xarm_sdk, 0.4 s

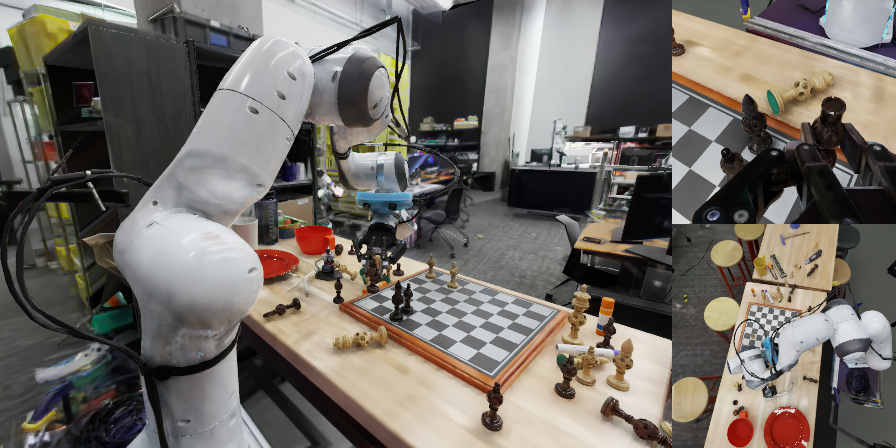R 426 81 105, -72 -44 -54, -49 87 -5, 25. Camera -97 -389 391, 64 73 -24, 75 -66 0
arm.set_servo_cartesian([426.4, 80.8, 104.6, -174.7, -57.4, -155.0])
arm.set_gripper_position(251)

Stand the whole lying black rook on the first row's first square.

arm.set_servo_cartesian([430.8, 92.1, 77.2, -177.1, -58.2, -152.9])
arm.set_gripper_position(4)
